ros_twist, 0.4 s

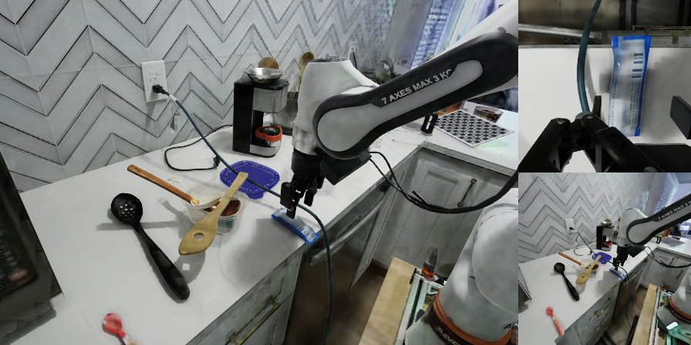R 373 -3 64, 0 0 -100, 15 99 0, 68. Camera 162 513 496, 47 -71 -52, -81 -58 7

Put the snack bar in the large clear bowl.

twist: {linear: {x: 0.009, y: -0.004, z: -0.040}, angular: {x: 0.00, y: 0.00, z: -0.05}}
gripper: {position: 0.068}
